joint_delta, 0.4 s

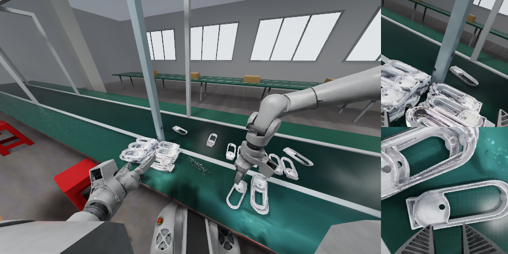R joints 52 -57 -142 -127 -49 53 35, 195 -223 82, 1 0 -100, -63 78 -1, 32. L joints 141 -17 -10 -168 -17 31 -12, 215 256 207, 94 -2 -35, 10 -95 30, 119. Base. Camera -117 26 611, 84 0 -55, 0 -100 0

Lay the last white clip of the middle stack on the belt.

R483505523488410543433501 L500500500500500500500499 B500500500
